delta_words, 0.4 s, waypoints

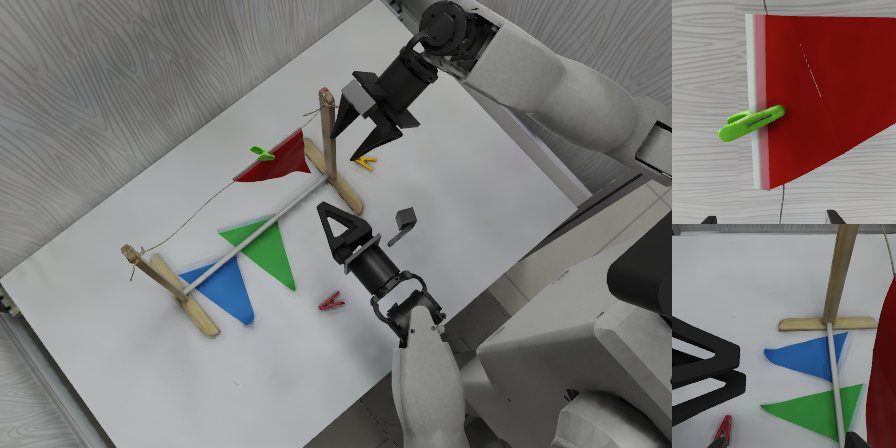R 16 857 325, -62 59 -52, -63 1 78, 41. L -16 949 246, -64 1 77, 0 100 -1, 38. Camera 1376, 0 97 23, 100 0 0

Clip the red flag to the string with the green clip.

done
